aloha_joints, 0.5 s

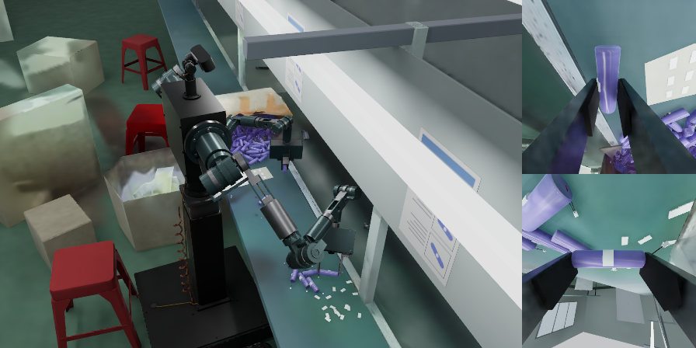R joints -64 48 59 -102 27 136 -35, 318 -533 61, -36 -52 -77, 82 -57 0, 66. L joints -122 -98 152 -86 -17 116 47, 452 142 58, 6 20 -98, -93 36 1, 18. Camera -340 -1516 1269, 31 77 -56, 93 -37 0
[-2.137, -1.705, 2.655, -1.499, -0.305, 2.018, 0.828, 0.22, -1.117, 0.831, 1.034, -1.780, 0.480, 2.376, -0.619, 0.83]

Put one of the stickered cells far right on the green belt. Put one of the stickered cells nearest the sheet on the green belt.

[-2.308, -1.667, 2.558, -1.137, -0.353, 1.725, 1.273, 0.00, -0.865, 0.925, 0.834, -1.490, 0.319, 2.110, -1.029, 0.32]
